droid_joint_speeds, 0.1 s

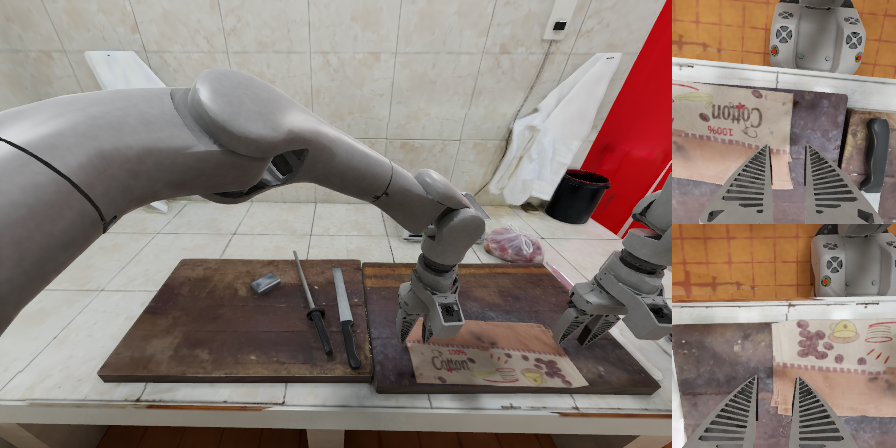R joints 81 -71 -157 -83 -65 62 7, 437 -515 87, 6 -1 -100, 6 100 0, 46. L joints -54 -12 123 -74 -18 -7 -60, 441 -153 87, 7 1 -100, -9 100 1, 45. Base. Camera 54 28 643, 84 0 -54, 0 -100 0

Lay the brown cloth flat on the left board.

[-0.06, 0.00, 0.00, 0.00, -0.03, -0.06, -0.03, 0.61, 0.06, -0.02, 0.03, 0.04, 0.03, 0.00, 0.03, 0.62, 0.000, 0.000, 0.00]
